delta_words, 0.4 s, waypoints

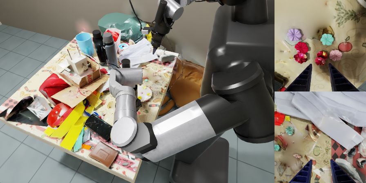R 101 619 801, -25 96 10, 36 0 93, 34. L -43 718 404, 0 100 0, 99 0 17, 32. Camera 746, 0 79 62, 100 1 0

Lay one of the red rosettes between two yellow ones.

R right 0 open 1 L down 11 cw 6 close 1
